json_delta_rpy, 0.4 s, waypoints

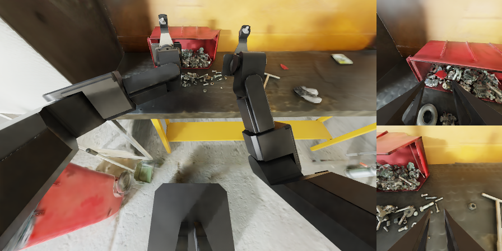R 666 -146 74, 81 -3 -58, -4 -100 -1, 26. L 730 115 103, 93 19 -31, 20 -98 -3, 55. Base. Camera 219 23 370, 50 0 -87, 1 -100 0

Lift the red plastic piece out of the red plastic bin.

{"right": {"position": {"x": 0.1, "y": 0.0, "z": 0.0}}, "left": {"position": {"x": 24.5, "y": -4.8, "z": -16.4}, "rotation": {"roll": -0.8, "pitch": -2.8, "yaw": 2.6}, "grip": 0.56}, "base": {"forward": 0.0, "left": -0.1, "turn_left": -0.1}}
